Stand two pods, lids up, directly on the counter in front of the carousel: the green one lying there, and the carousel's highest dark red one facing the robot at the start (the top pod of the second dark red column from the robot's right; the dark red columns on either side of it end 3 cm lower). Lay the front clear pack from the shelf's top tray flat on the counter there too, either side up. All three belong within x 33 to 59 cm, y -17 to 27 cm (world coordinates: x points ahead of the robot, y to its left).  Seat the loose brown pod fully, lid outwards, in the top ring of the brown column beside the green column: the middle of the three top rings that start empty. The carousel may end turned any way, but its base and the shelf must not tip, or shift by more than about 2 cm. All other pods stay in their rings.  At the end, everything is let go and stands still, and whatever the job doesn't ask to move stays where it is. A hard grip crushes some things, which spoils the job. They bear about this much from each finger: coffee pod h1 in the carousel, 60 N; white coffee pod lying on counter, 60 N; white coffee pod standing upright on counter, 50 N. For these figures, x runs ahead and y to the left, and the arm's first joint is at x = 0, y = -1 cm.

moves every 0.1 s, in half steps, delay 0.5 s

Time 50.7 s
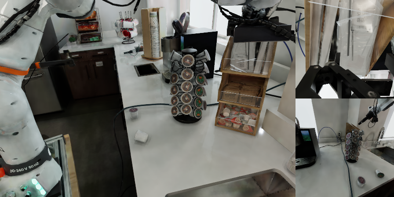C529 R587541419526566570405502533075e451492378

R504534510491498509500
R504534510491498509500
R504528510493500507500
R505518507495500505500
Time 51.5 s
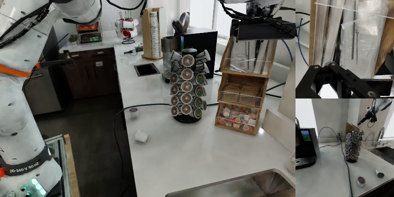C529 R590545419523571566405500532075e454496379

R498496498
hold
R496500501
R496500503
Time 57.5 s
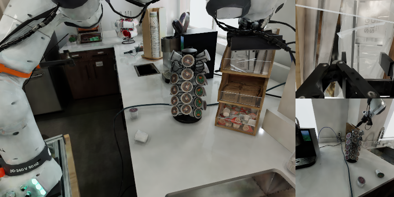C529 R592554428527572564407504535058e454498383

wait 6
R498488500
R498476500
R498460502
R498446502
R498446502
R498454500
R495466497
R495478495499502506490
R495484495497502507490
R495486495497500507490
R497486496
R499488496
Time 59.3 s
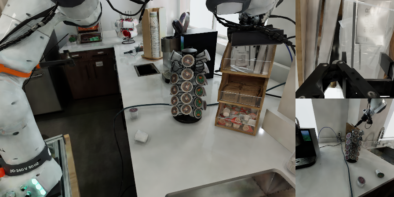C529 R592549429528571565406505535058e454498383

R501492496
hold
R500502498
R500506498
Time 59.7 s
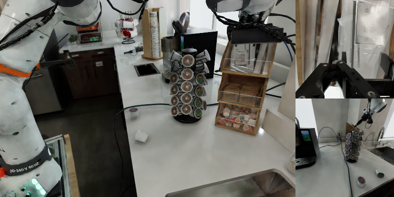C529 R592548429527572564406504535058e454497383

R500506498
R502482498
R502460500
R502434502
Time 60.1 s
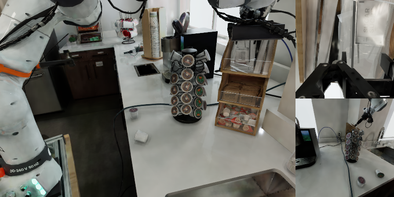C529 R592546428526572564406503535057e454497382

R502416502
R488428478
R476446453500502500490
R470466442
R453502447499508504490
R437532460497510509490
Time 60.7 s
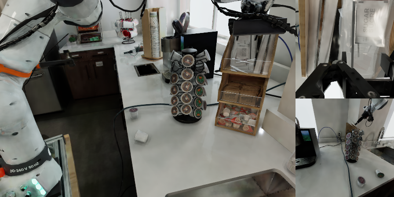C529 R592540428526573563406503535057e454497381

R422554470494512511490
R435546488497512507490
R434550492497514507490
R431552487495516507490
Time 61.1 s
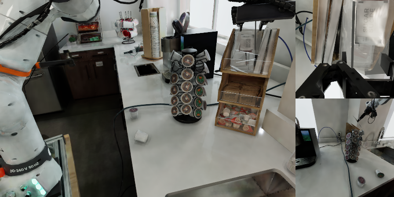C529 R590533419527574561407503537057e452493378

R424560480493518509490
R435546486497514505490
R433546485497514507490
R428550481495516507490
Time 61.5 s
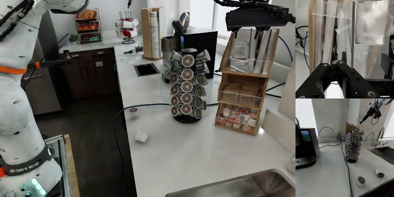C529 R582540414525579556409500541057e445487378

R423556476493518509490
R435544486497514505490
R433546487497514505490
R430550483495516507490
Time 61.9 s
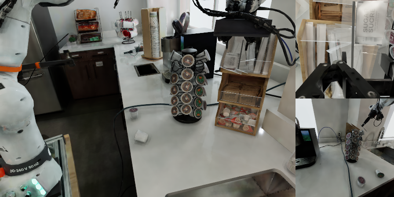C529 R574549410524583550412498547057e439483377

R423556478493518507490
R437542488497514505490
R435544488499514504490
R433550485497516507490
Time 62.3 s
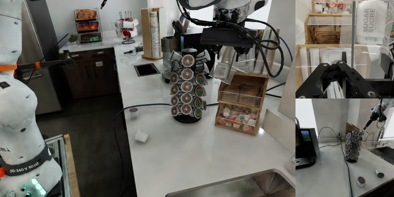C529 R566557406523587543415496553057e433479375

R428560479495518509490
R439546488499514506490
R440548490499514504490
R439552488497514505490
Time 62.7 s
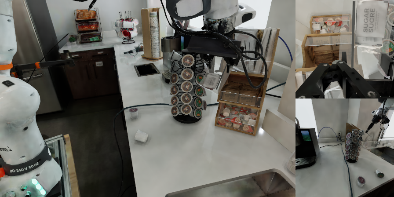C529 R558565402522591536420495560057e428476373

R433560485495516507490
R444548491497512505490
R444550491497514505490
R443554489497514507490
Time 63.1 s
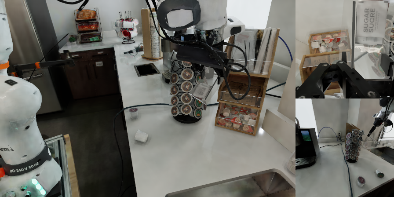C529 R551572399519593530424494565057e426474370

R439564486495516507490
R450550490499514504490
R450554490497514505490
R449558488495516505490
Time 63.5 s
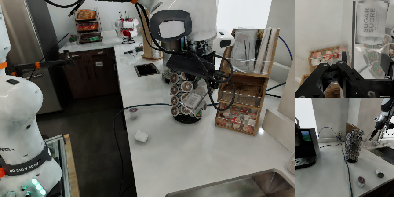C529 R543582395516596523430495571057e424473369

R445568485493516507490
R458554489494514503490
R457558487492514503490
R457564485490516504490
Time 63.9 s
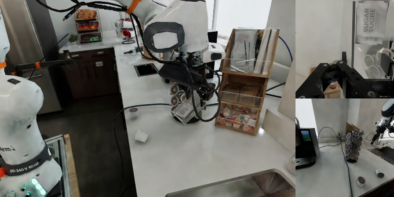C529 R536591392512598517435494576057e423473369

R450574482489516506490
R463560486490514504490
R463564486490514504490
R461566484490516504490
